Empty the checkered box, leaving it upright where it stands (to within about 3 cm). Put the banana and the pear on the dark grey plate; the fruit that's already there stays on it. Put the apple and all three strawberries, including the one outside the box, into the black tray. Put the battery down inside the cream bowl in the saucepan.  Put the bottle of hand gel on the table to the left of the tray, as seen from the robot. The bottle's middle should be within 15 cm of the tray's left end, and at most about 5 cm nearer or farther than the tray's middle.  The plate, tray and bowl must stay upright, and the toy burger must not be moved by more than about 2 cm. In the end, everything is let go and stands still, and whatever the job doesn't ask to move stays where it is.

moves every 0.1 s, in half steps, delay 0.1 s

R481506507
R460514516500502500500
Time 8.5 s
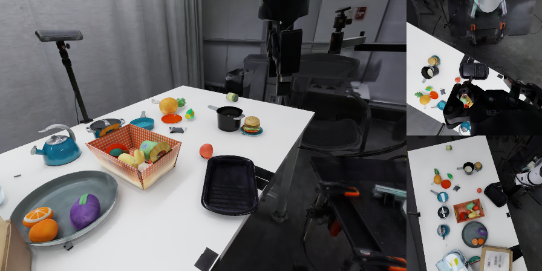C530 R537534349510599508492509401088e647441331

R435526526502510501500
R414534534500516503500
R408538539500520503500
R404542543503530503493
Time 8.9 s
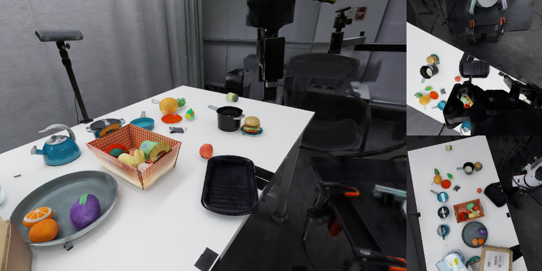C530 R531537351510599507489508401088e640441332

R401542544502538504493
R415534537502534504500
R413534536502538504500
R410534536503542505500
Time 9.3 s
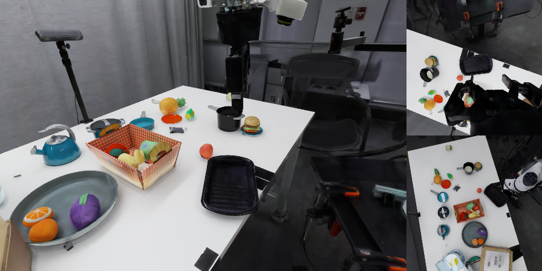C530 R520543356510599506474508404081e627441335

R424526529503536505500
R420532531503538505491
R414534534502542507491
R428528530500536506494
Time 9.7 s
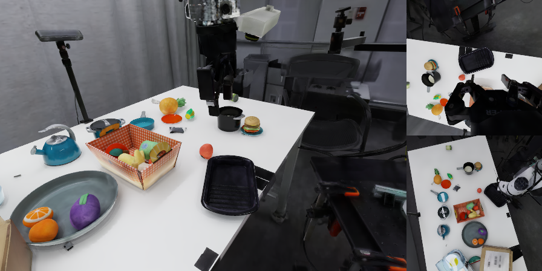C530 R511548359509599506456509410075e617443337

R423532534500538506500
R417536534500542506500
R427528526500536506500
R420534528500538506491
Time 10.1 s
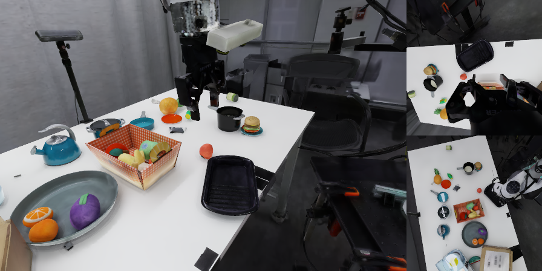C530 R502553364508600505441509420072e608446339

R413536530500542506491
R425530525499536507494
R420534528499538507496
R416538530499542507495
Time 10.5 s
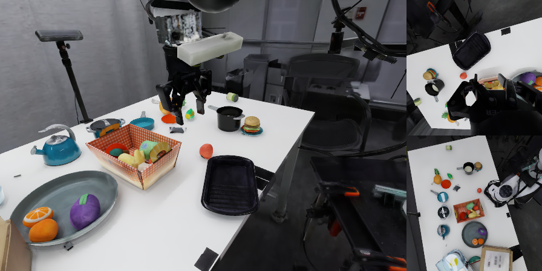C530 R493558367507600505428509431063e599450341

R426530523499536507500
R418534527499538507495
R413538527499542507500
R424530524498536506500
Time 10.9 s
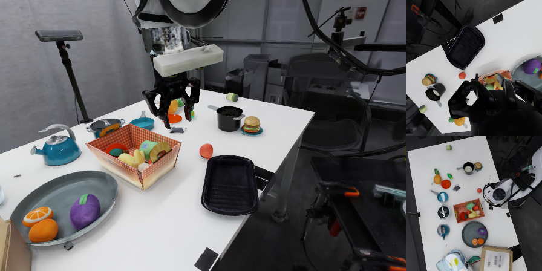C530 R484562371505600505417507445055e591455343

R420534525499538507500
R413538527499542507500
R425530522500536506500
R418536524500536506492
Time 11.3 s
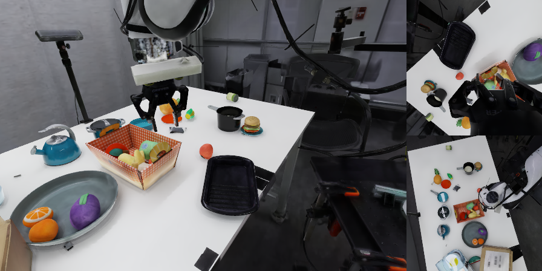C530 R475567375504600505408505461054e583462345

R414540526500538506492
R419536523499536504495
R419536523499530504500
R426534521499524502500
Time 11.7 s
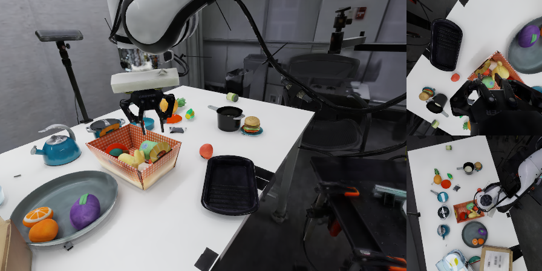C530 R465572379501600505403502477046e575470347

R435530517500520500500
R443526514498516499500
R450520512498514499500
R464512505498510499500
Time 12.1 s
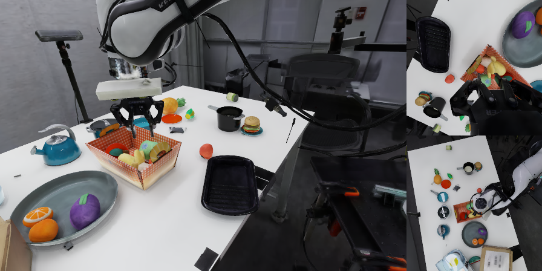C530 R457577383500600505401501485046e569479349

R469510505498508499500
R476508503498506499500
R479508503497506497500
R479510503497506497500
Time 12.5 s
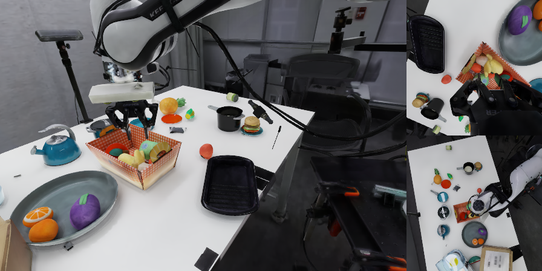C530 R453579384500600506401501488046e566484349

R479512503
R479512503
R485510502
R489506501
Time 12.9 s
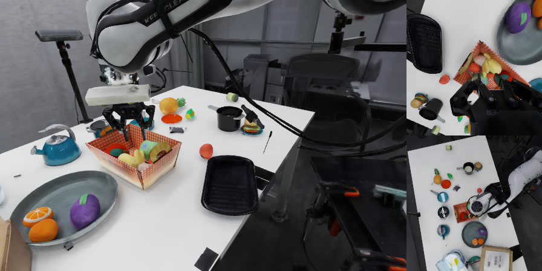C530 R451581384501600506401501488046e564488350

R494502500
R496498499
hold
hold
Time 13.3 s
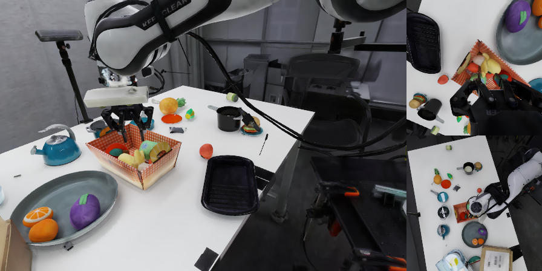C530 R449581385501600506401501488046e563490350

hold
hold
hold
hold
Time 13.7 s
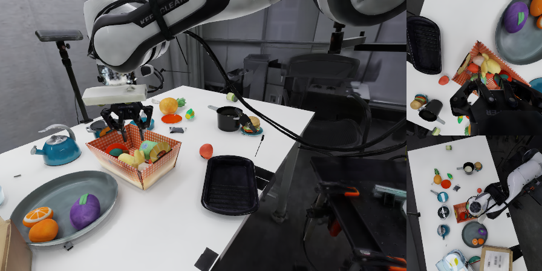C530 R449581384501600504401502490046e562491350

hold
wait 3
R500522500
R500542500
R498544499
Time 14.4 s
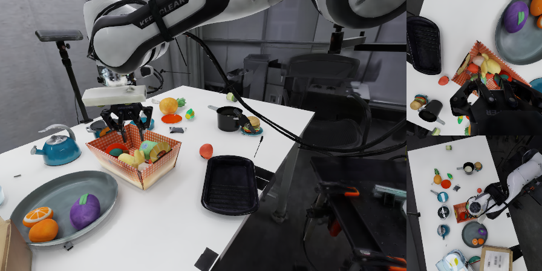C530 R449582384502600504401502490046e562492350

R496550502
R490548502
R486544504502500507500
R486534504502500507500
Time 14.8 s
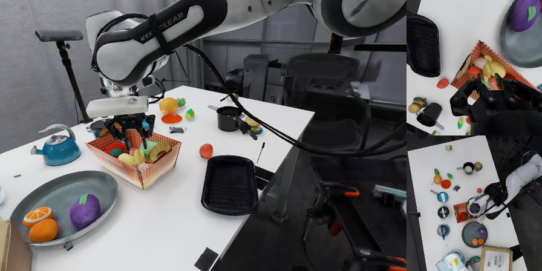C530 R451589384504600504401504490046e561495350

R486528504502500507500
R489524504500500506500
R489522504500500506500
R489522504502498507500
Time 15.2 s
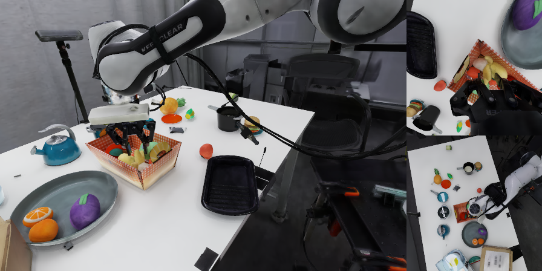C530 R450593384504600504401504490046e560497351

R488518505502498507500
R488514505502498507500
R490508505
R493500502502498504460
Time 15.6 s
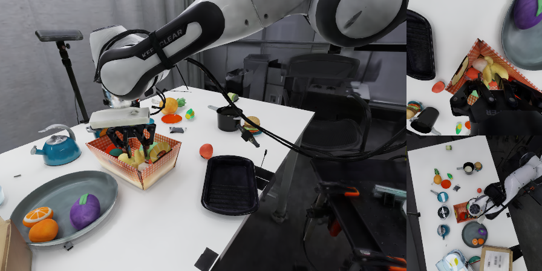C530 R450595384503600504401504490046e560498351

R496494502502498504460
R496494502502498504460
R496494502502498504470
R496494502502498504480
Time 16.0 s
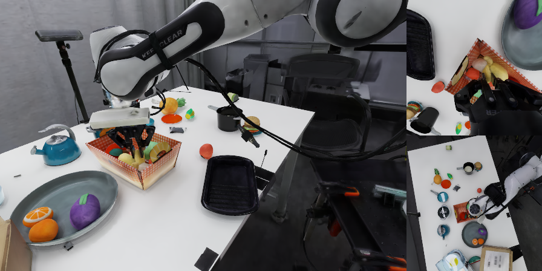C530 R450595384503600504401503490017e560498351

R496494502502498504488
R496494502502498504491
R499496502500498503491
R503496500502500501491
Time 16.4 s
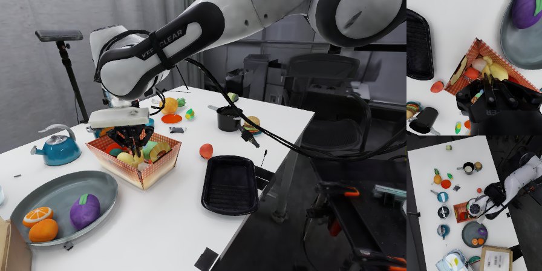C530 R449595385502600504401502490010e560498351

R506498500
R506498500
R506500500
R504500498
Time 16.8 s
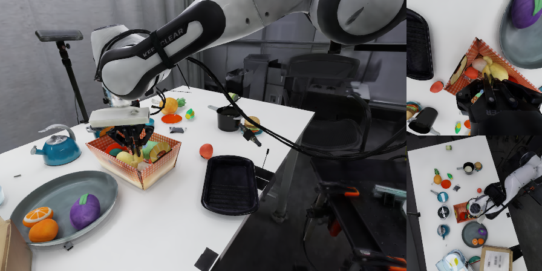C530 R449595385501600504400501490010e560497351

hold
hold
hold
hold
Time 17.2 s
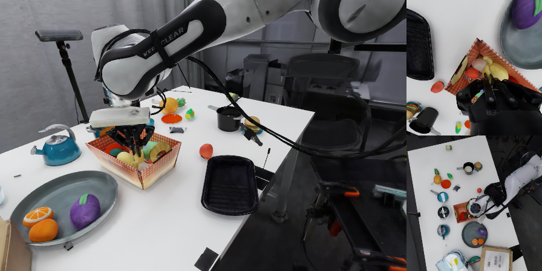C530 R449595384501600504400502490010e561496350

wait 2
R497478503
R496456505
R495418506
R493390508
R493362508498502499491
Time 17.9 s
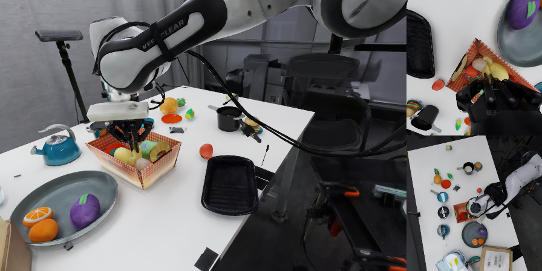C530 R448589385500600505400500490009e561494350

R493348508497504500491
R481364497491516508491
R469388487484528512491
R451436468479538518491
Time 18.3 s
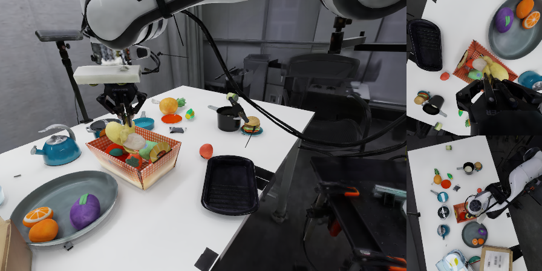C530 R446567386497600505400497494009e563489350

R439476455473542522491
R433510447472544523491
R422526443474546527491
R420540443472546529491
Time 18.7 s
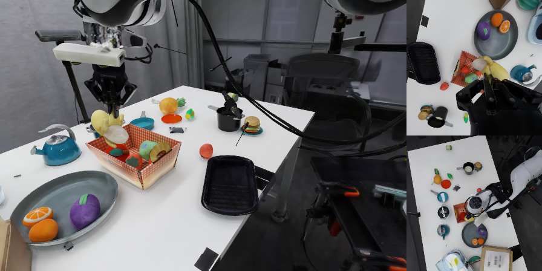C530 R439561380486599498402487513009e564488350

R422548443472546529491
R428552443472546529491
R431554445474546527491
R437560448474548527491
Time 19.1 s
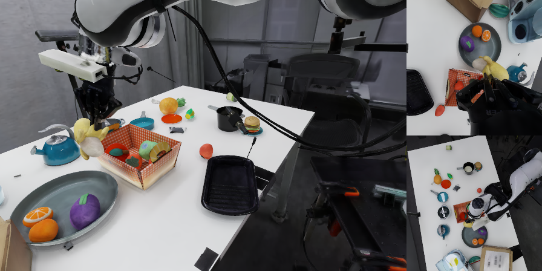C530 R428566373471595492410475536009e563490348

R441564449472548529491
R446574453472546529491
R450582457474546527491
R464564471479534518492
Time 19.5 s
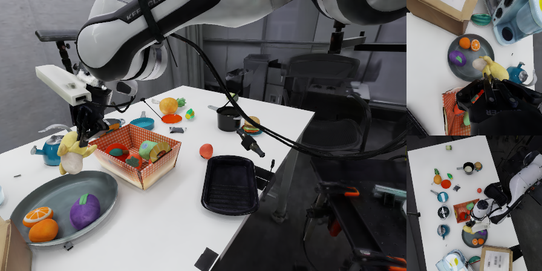C530 R420575366456589491424468557009e561492346

R469568475483524514492
R469566478486518509492
R467568480486514509492
R468558482489512509492
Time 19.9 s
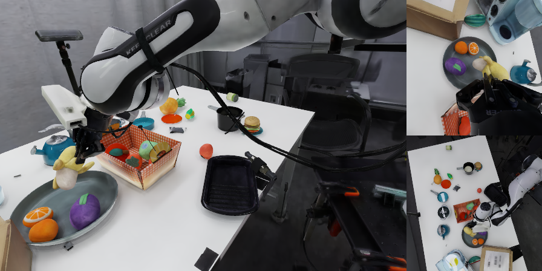C530 R418586363450586492433467566009e559496344

R468552485491508508492
R468544488492508506492
R468538491492506506492
R470532492492506506492
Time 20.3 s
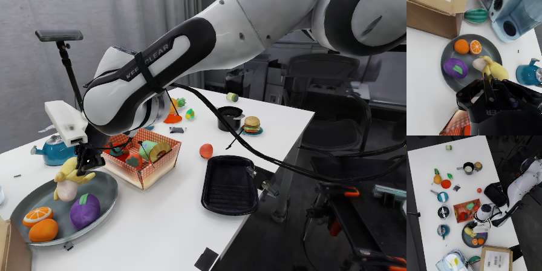C530 R417593361449586492435467568009e558501343

R471530493492506506492
R473526495492506506492
R474526493492504506492
R474524493492504506492
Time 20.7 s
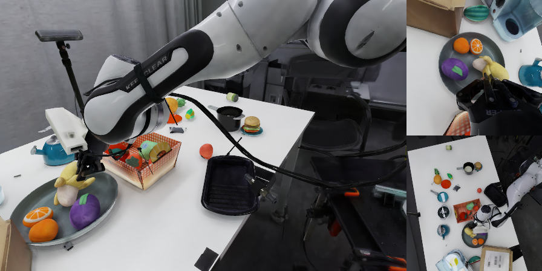C530 R416597360449585492435467568009e557505343

R475524492492504506492
R477520493492504506492
R478514494492504506492
R478510494492504506492
